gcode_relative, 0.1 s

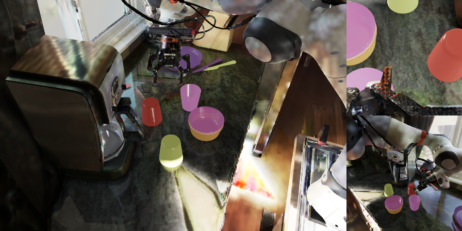R 595 -109 120, -24 66 -71, 95 31 -3, 88. Camera 279 547 684, 29 -65 -70, -91 -41 0

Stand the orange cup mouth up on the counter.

G91 G1 X4.6 Y3.1 Z-0.8 A-0.3 B-0.4 C-0.9 S87.8
